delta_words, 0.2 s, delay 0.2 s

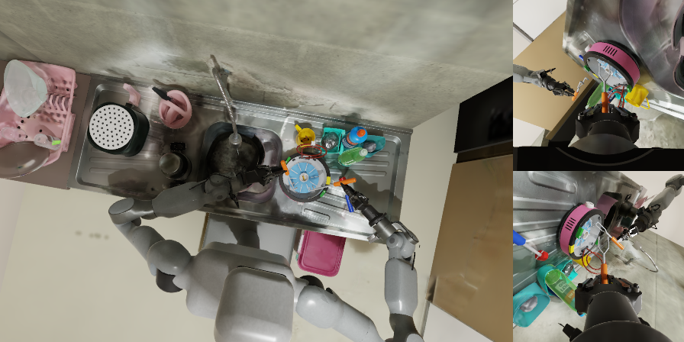R 339 1280 56, -62 23 75, -54 -82 -19, 18. L 109 1325 118, 94 26 23, -35 58 73, 18. Camera 1490, 0 100 9, 100 0 0

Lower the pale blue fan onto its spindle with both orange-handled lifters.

R right 36 down 31 near 27 tipnear 17 cw 22 tipleft 19 close 18 L up 2 tipaway 0 close 14
